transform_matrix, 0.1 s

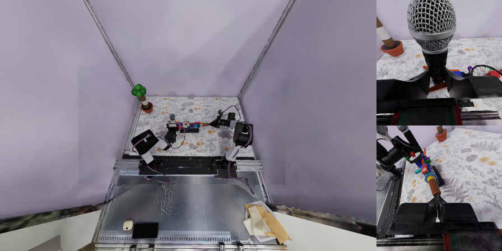R 349 -202 97, 26 95 -14, 88 -30 -38, 0. L 341 129 126, 100 3 2, 3 -100 0, 37. Camera -175 -4 972, 50 0 -87, 1 -100 0
right matrix: 0.405 0.875 0.265 0.349 0.020 -0.298 0.954 -0.202 0.914 -0.381 -0.138 0.097; gripper: 0.000
left matrix: -0.020 0.033 0.999 0.341 0.001 -0.999 0.033 0.129 1.000 0.002 0.020 0.126; gripper: 0.037

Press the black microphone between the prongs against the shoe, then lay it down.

right matrix: 0.405 0.876 0.263 0.349 0.019 -0.296 0.955 -0.202 0.914 -0.381 -0.137 0.097
left matrix: -0.043 -0.055 0.998 0.340 0.060 -0.997 -0.052 0.099 0.997 0.058 0.046 0.139; gripper: 0.026
